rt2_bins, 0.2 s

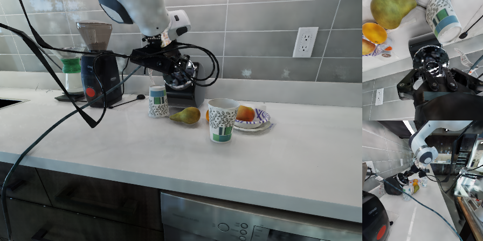R 680 -53 175, 76 6 -65, 8 98 19, 41. Camera 61 -342 275, 83 37 -42, 40 -92 -1

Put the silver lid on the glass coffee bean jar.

0 128 128 128 128 128 128 251
